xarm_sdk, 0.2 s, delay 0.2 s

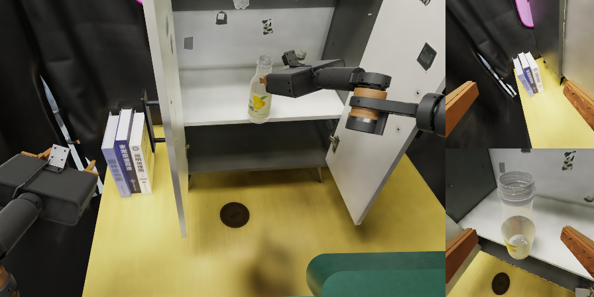R 591 5 502, 78 39 -48, 44 -90 -1, 72. L 353 438 472, 93 0 -37, -12 -94 -32, 72. Camera -65 163 927, 70 -3 -72, -3 -100 1
right.set_servo_cartesian([591.2, 4.8, 501.8, -178.8, -61.3, 25.3])
right.set_gripper_position(850)
left.set_servo_cartesian([353.3, 438.2, 472.3, -139.3, -60.7, -44.5])
left.set_gripper_position(850)

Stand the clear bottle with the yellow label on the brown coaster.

right.set_servo_cartesian([631.2, 25.5, 490.6, -179.0, -61.4, 25.9])
right.set_gripper_position(841)
left.set_servo_cartesian([353.2, 438.4, 472.2, -139.3, -60.7, -44.4])
